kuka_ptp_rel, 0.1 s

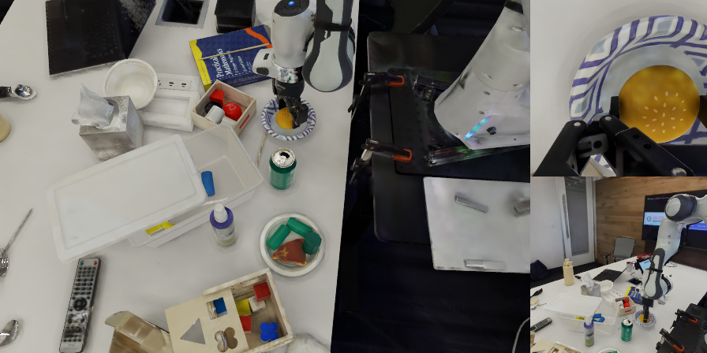R joints -20 45 3 -140 -11 181 -40, 392 -78 34, -5 6 -100, -55 83 8, 72. Camera 410 547 894, 3 -45 -89, -100 -8 0

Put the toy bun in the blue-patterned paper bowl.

PTP_REL {A1 0.05, A2 0.46, A3 -0.05, A4 0.24, A5 0.01, A6 0.25, A7 -0.02}
GRIP(32.2)
